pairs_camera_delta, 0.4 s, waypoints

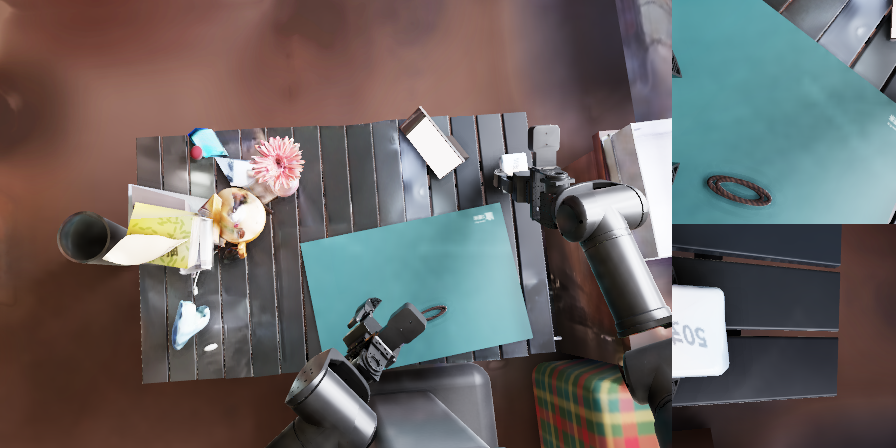R 381 -107 1248, -4 -28 96, 100 -9 2, 54. L 96 178 1122, 29 -25 92, 68 74 -1, 53. Camera 1257, 0 -13 -99

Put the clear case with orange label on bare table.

R: position x=+7 y=-5 z=+20 rotation rx=-0.3 ry=+0.0 rz=+0.0 grip=-41 | L: position x=+39 y=+5 z=+18 rotation rx=-5.4 ry=-3.1 rz=+10.5 grip=-4
